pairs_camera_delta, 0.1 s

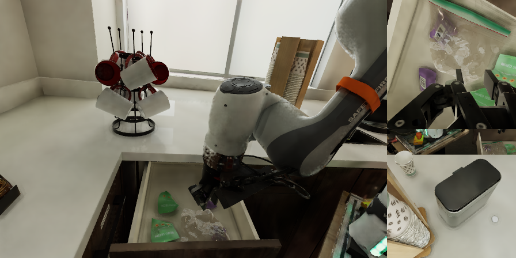R 42 203 514, -12 81 57, -86 20 -47, 34. Camera 394, 11 -90 -43

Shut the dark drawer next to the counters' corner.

position x=-2 y=+23 z=-87 rotation rx=+5.7 ry=+0.6 rz=+1.4 grip=-23
